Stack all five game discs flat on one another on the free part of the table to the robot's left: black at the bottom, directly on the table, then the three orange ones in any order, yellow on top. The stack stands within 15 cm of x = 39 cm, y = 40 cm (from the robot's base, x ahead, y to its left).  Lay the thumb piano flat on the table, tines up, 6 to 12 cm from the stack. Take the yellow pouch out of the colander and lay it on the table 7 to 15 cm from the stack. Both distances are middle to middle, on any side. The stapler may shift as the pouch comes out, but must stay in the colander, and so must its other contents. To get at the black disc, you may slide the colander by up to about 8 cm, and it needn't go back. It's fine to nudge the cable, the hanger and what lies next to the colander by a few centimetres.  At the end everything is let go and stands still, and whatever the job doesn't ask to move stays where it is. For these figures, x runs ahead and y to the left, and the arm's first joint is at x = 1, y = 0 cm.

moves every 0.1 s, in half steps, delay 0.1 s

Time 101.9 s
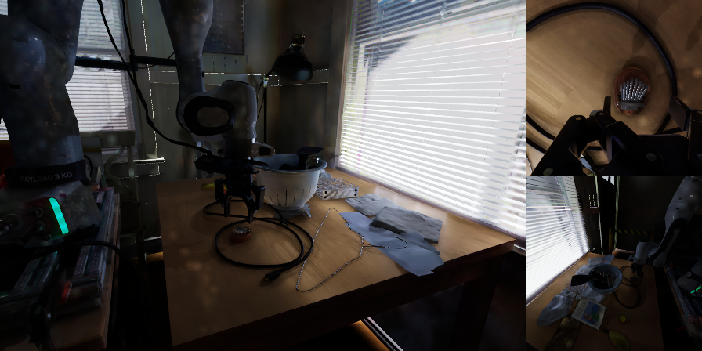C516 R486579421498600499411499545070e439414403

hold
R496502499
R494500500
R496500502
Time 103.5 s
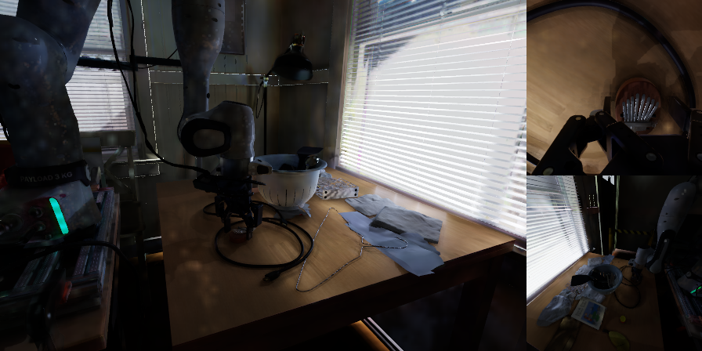C516 R485590420499600499414500551070e449423407

R508502507502504501460
R503504503500504503460
R500504500499502502460
R498502499499500502460
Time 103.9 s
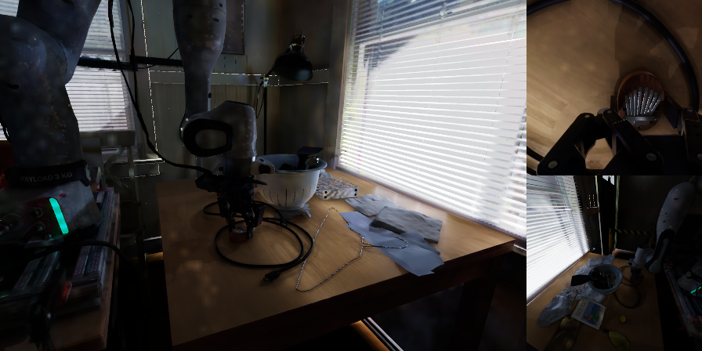C516 R487590421500600500415500553052e449423407

R496502499499498502460
R496502499499498502460
R496502499499498502460
R496502499
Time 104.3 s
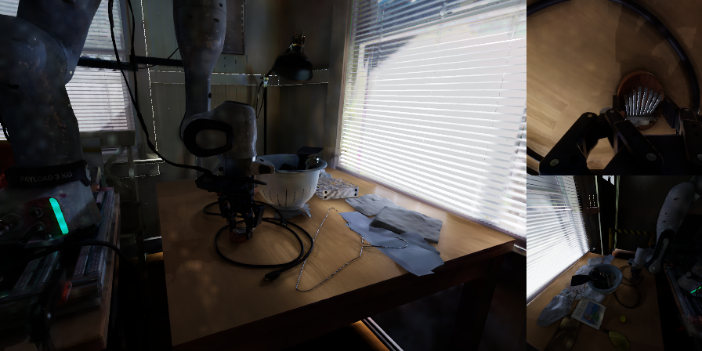C516 R487590421500600500415500553052e449423407

R496502499
R497502497
R497502497
R496482499
R496462499
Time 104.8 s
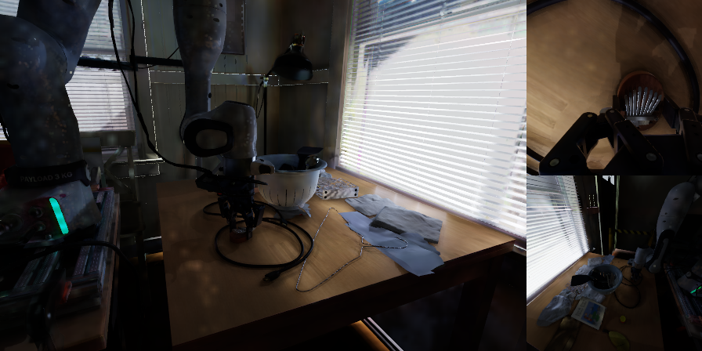C516 R487590421500600500415500553052e449423407

R484428515
R477396533
R447396576
R417408611
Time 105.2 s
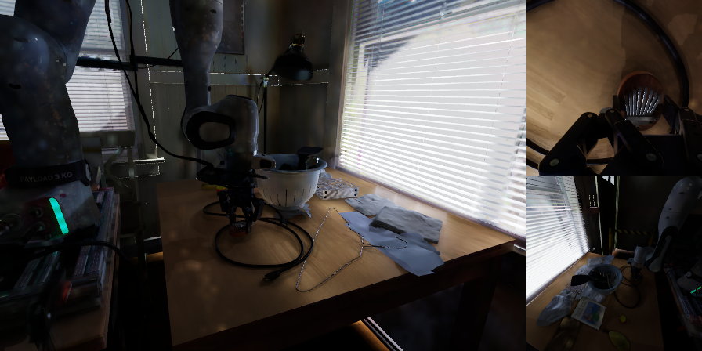C516 R486584426498600500415499553052e443419409

R390434635
R381458643
R382472642
R390478635
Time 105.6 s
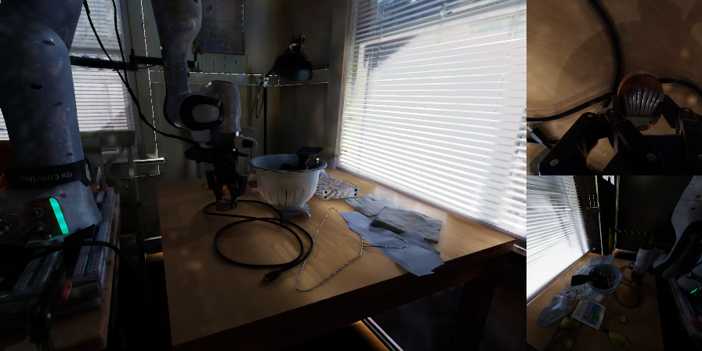C516 R471578447499600500414499552052e431414415

R398480636
R406480641
R417490635
R427502627
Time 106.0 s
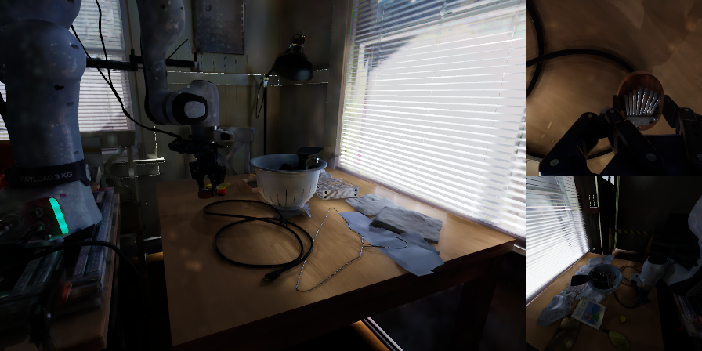C516 R454576469499600499414499551052e422414424

R443524602
R458542582
R472558563
R480566554
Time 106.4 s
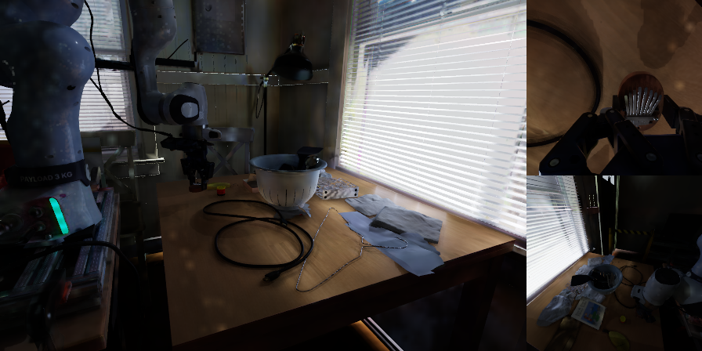C516 R443578485499600499414500551052e417417432

R489560540
R495550533
R500538524504504498490
R503528518506504500490
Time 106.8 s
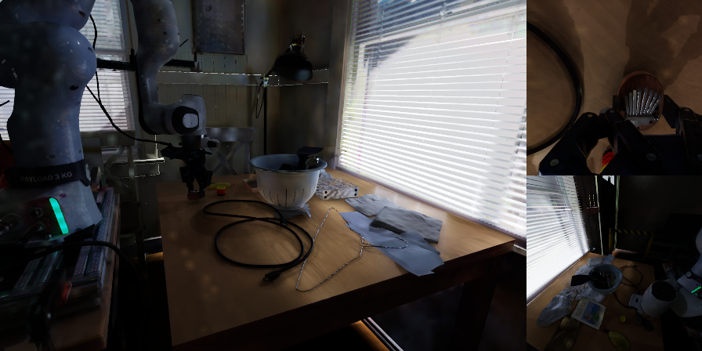C516 R440587489499600497414501551052e417424440

R503514515507504498490
R503506515507502498490
R501498514507502498490
R501498511507502498490
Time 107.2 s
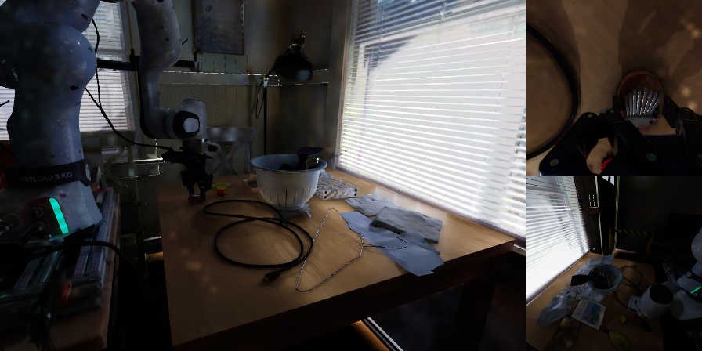C516 R440590490499600497415501552052e418427442

R501498511506502500490
R501498511506502500490
R501498508
R500498506
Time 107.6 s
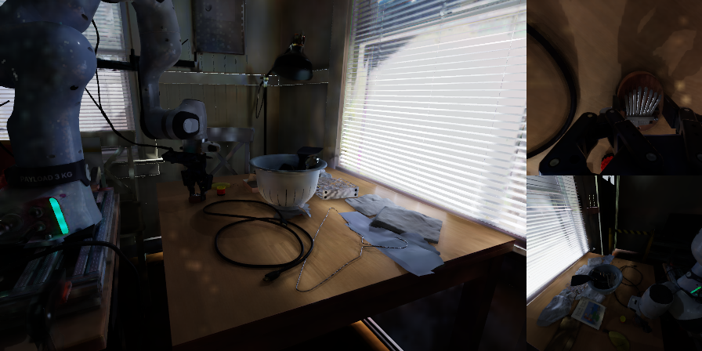C516 R440590491499600498415500553052e418427442

hold
hold
hold
hold
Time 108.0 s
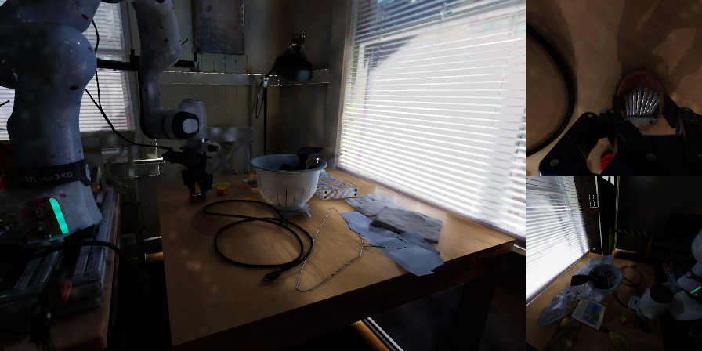C516 R440590492499600499415500553052e418427442

hold
hold
R500498497500500500517
R500498497500500500517
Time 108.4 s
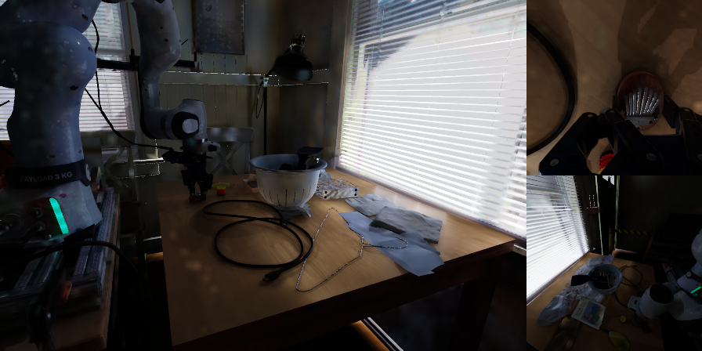C516 R440590492499600499415500553052e418427442

R500498497500500500517
R500498497500500500510
hold
hold
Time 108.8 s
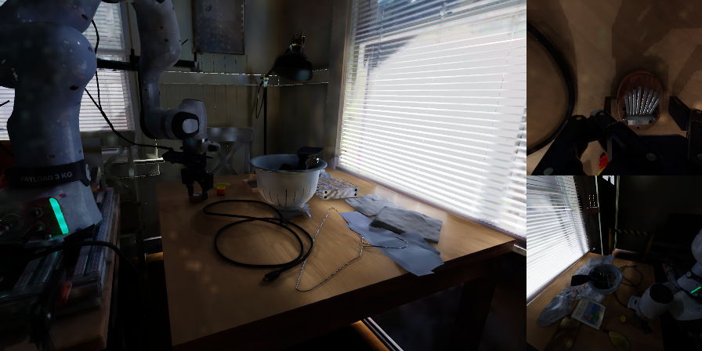C516 R440590492499600499415500553069e418427442

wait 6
R500478500
R500456500
R505416504
R509380502
R552386532498514499500
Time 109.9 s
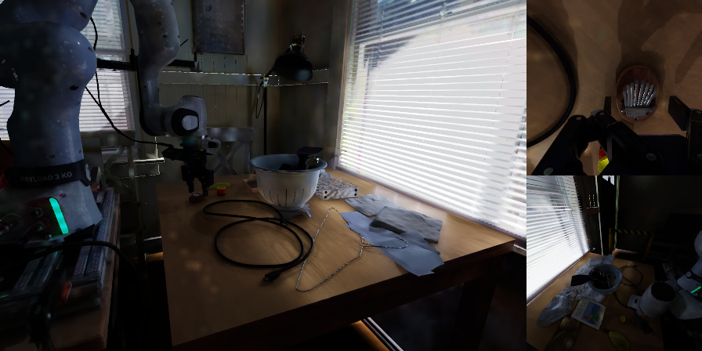C516 R441585493499600501415499553069e417424440

R595404559498528499500
R627442586498540496500
R644476609497546497500
R645504629497548497486
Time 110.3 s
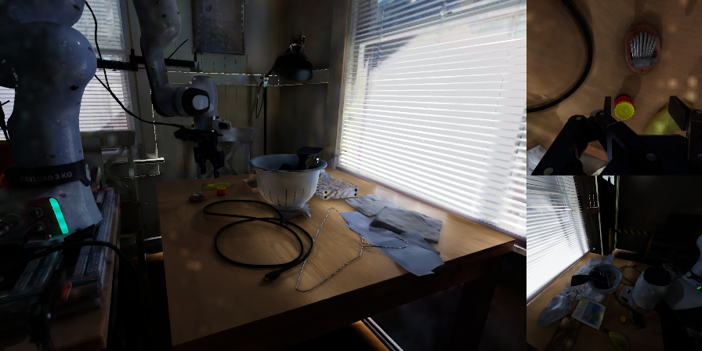C516 R456569503502600504423499564069e417420435

R644524646497550497486
R636538661497550497467
R628546670497548497477
R620548676495546496460
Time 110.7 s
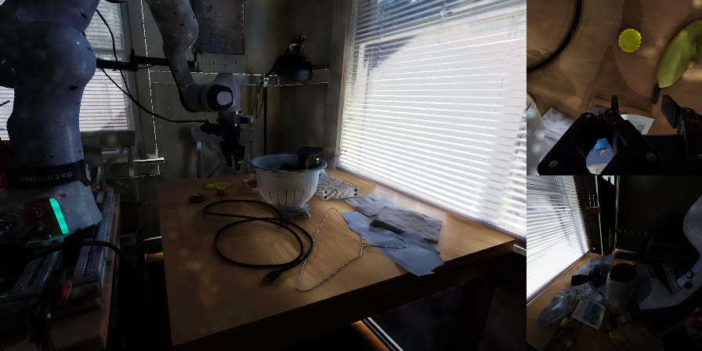C516 R475568524504600506440498580046e422431443

R616548678495546496468
R602558657495540496464
R591568640495536496474
R568584602497526497484
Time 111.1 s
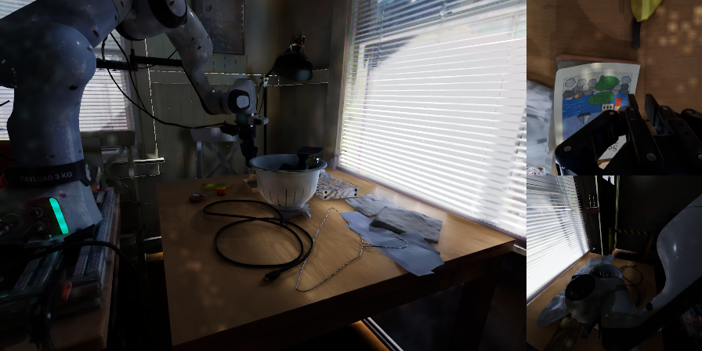C516 R488571543506600505454498589012e426448453

R552596569497516497493
R534590540496510499500
R520576523496508499500
R512558513496508499500
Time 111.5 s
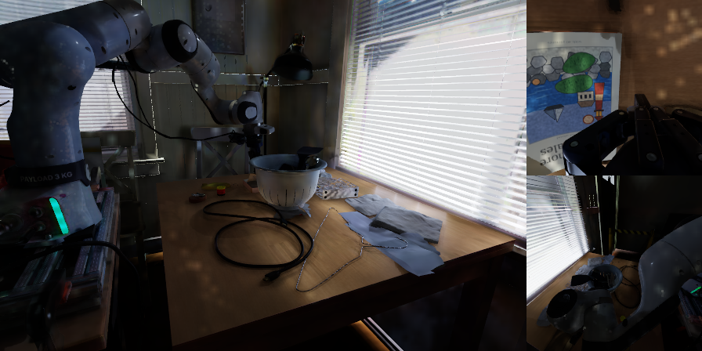C516 R494582552507600505459498591000e430466458

R506544508496508499500
R506528505496508499500
R506518502494508500500
R506512500494508500500
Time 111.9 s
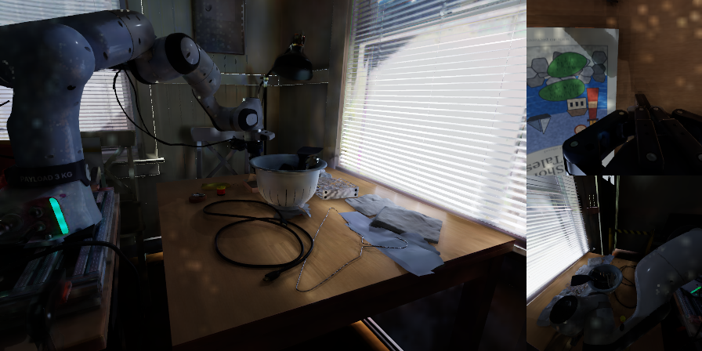C516 R494588554507600505460498591000e431473459

R505510497494506500500
R507512495494506500500
R505512494494506500500
R505510497496506499500
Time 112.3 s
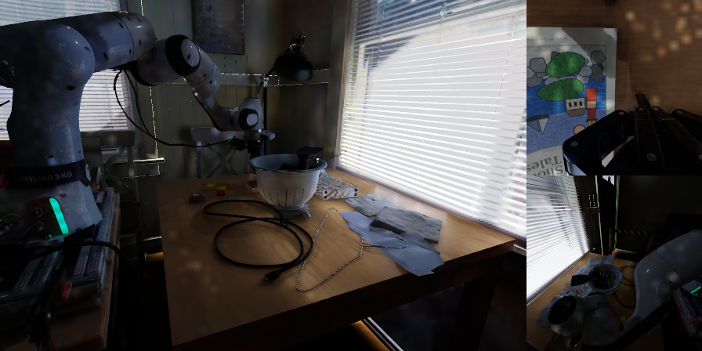C516 R494588554507600504460499592000e431475459

R507506501
R506500502
R506496502
R503494500
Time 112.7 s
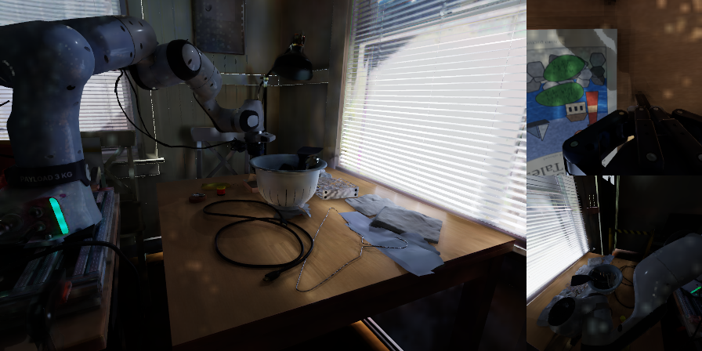C516 R495590554507600503463500593000e431477459

R501496498
hold
hold
hold
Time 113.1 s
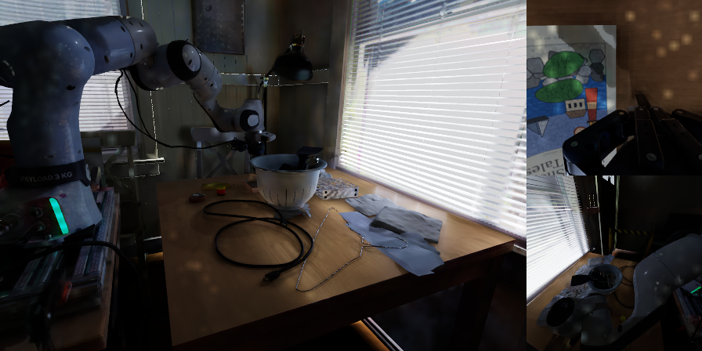C516 R495589554507600503463500593000e431478459

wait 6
R500500497
R504498483
R511496469
R512494465
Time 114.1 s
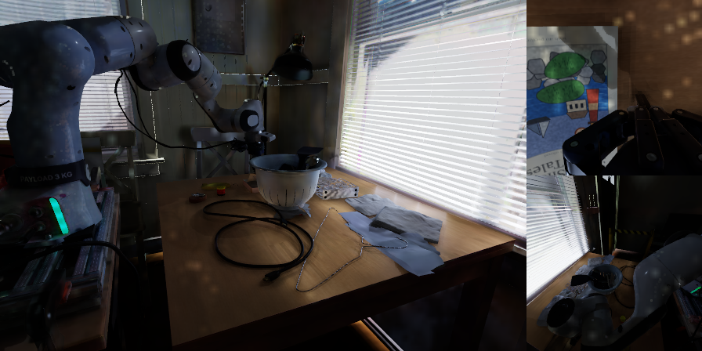C516 R495590553508600502463501593000e431477459

R513490466
R511488472
R509490471
R512490468
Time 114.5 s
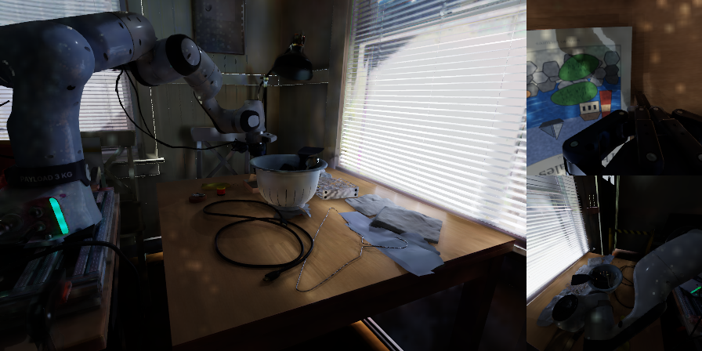C516 R497590549508600501464502593000e431474458

R513492466503494503500
R515492465503494503500
R516492463503494503500
R515492471503494503500
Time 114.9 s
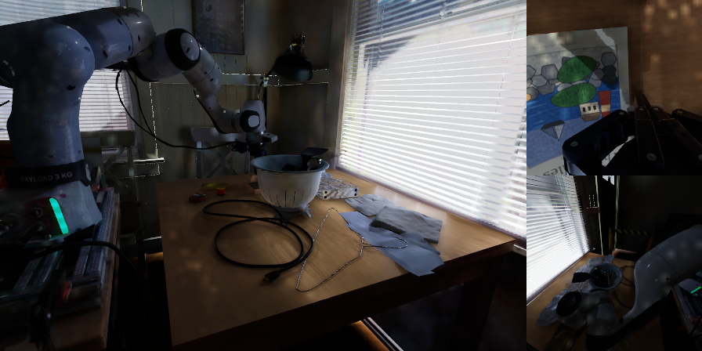C516 R498590546509600501464502593000e432471458

R511492478503494503500
R509494484503494503500
R508494488504494501500
R508494491504496501500
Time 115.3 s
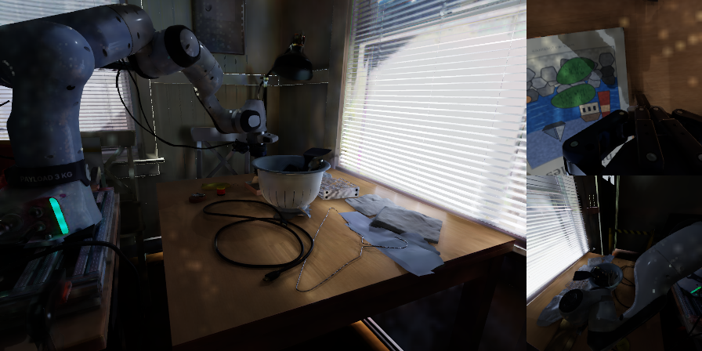C516 R498590544508600501464502593000e432469457

R508494491503496503500
R505494494
R501496498
R497498503
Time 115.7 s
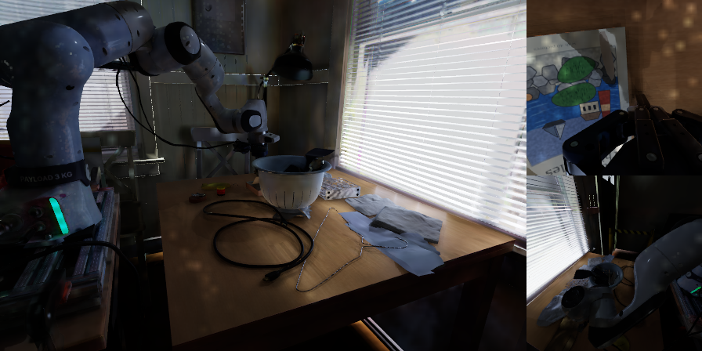C516 R500589543508600502462501593000e432467457

R496500505
R495502506
R495502506
R496502505
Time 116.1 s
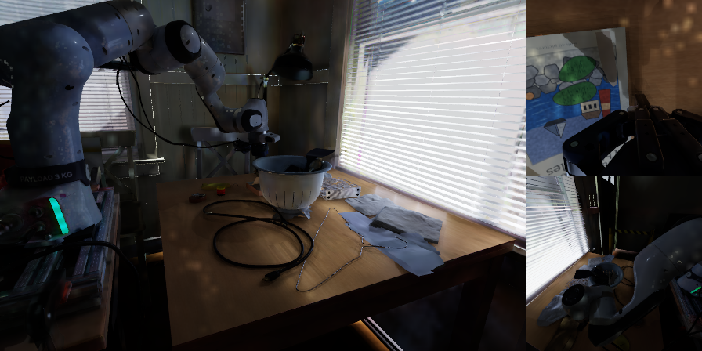C516 R500589542508600502462501592000e433466456

R496502505
R496502505
R498502506
R498502506
R496488510
R494472516
R493448518
R491426516
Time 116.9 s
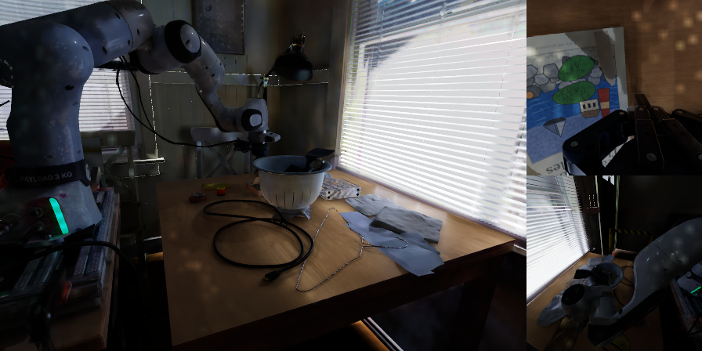C516 R500587543508600503462500593000e433465456

R484400497499500502514
R477380475496502502512
R459376435496502502538
R444376403493500502529
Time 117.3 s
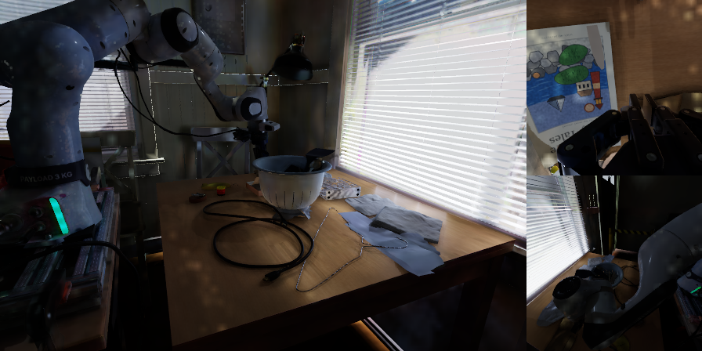C516 R499575546508600506462498593013e431457455

R437392390493500502540
R438406388494500498540
R449428406495498496540
R462448422497498495531
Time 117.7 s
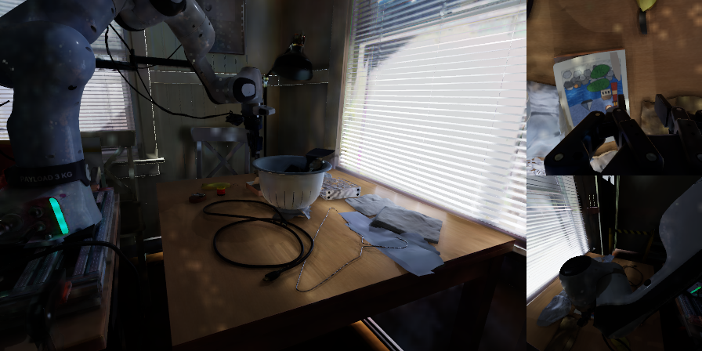C516 R491558533505600504463498593049e425437447

R478468446497498495522
R493482468497498495512
R504490483498498493500
R509494492498496493500
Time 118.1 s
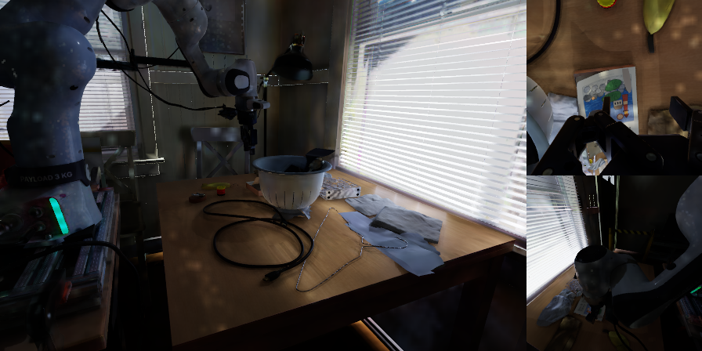C516 R487554527504600504464498593071e422429443

R511496496498496493500
R511494499498496493500
R510494501498498493500
R507494501
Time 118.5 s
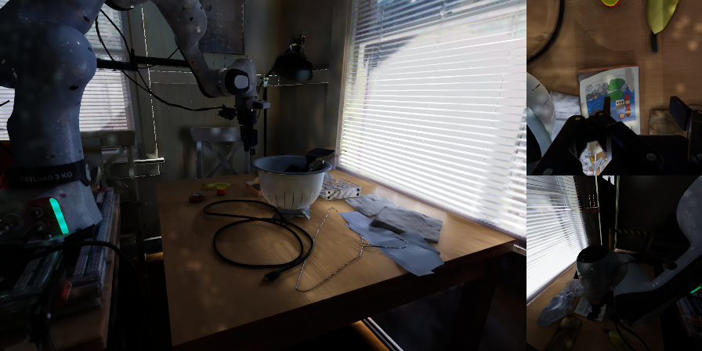C516 R487554526506600503462499593071e422429442

R503496500
hold
hold
hold
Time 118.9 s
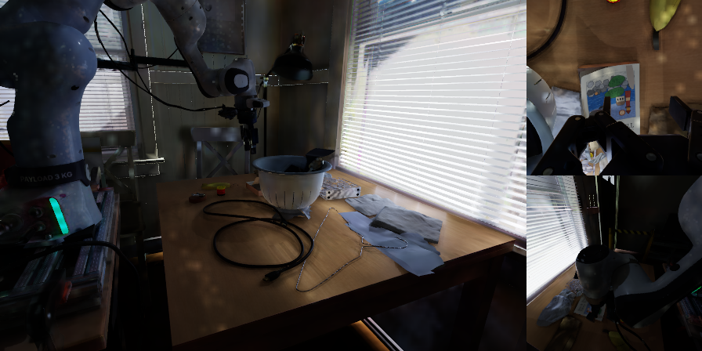C516 R488554526507600503461500592071e421428442

hold
hold
hold
hold
hold
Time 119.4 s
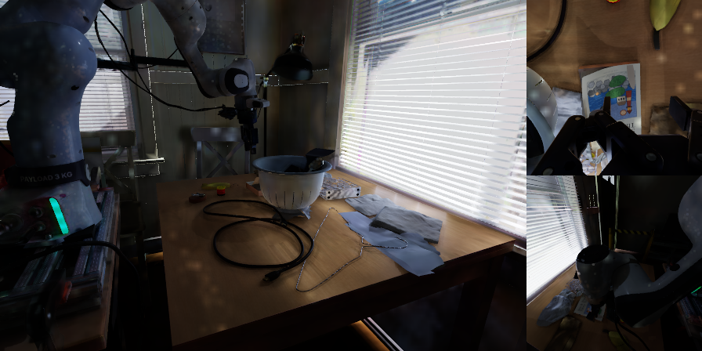C516 R488554526508600503462500593071e421428442

hold
hold
hold
hold
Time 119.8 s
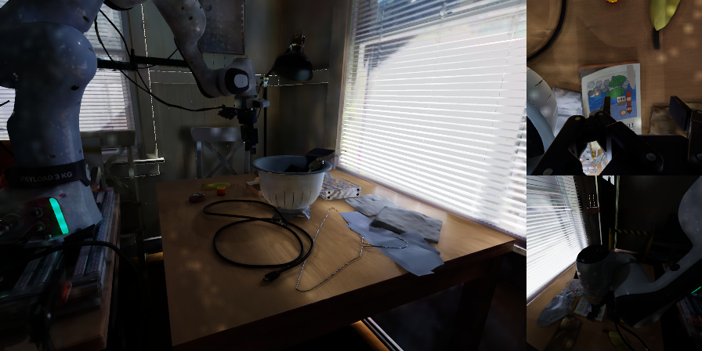C516 R488554526508600503462500593071e421428442

hold
hold
hold
hold
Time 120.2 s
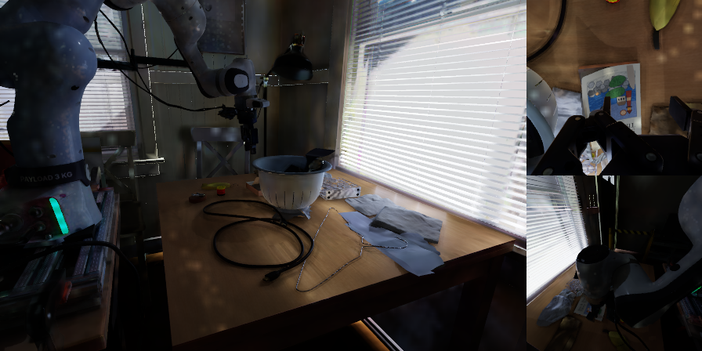C516 R488554526508600503462500593071e421428442

done
